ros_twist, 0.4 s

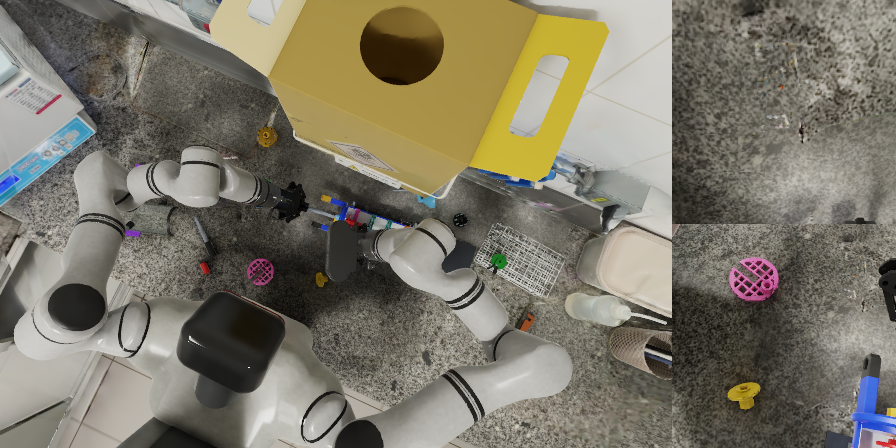R 271 -94 102, -5 28 -96, 93 35 5, 22. L 309 43 65, 15 -38 -91, 99 8 13, 7. Camera 216 -84 933, 10 4 -99, 41 -91 0

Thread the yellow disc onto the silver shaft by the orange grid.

right_twist: {linear: {x: -0.084, y: -0.030, z: -0.053}, angular: {x: 0.26, y: 0.22, z: 0.25}}
right_gripper: {position: 0.021}
left_twist: {linear: {x: 0.000, y: 0.000, z: 0.000}, angular: {x: 0.00, y: 0.00, z: 0.00}}
left_gripper: {position: 0.000}
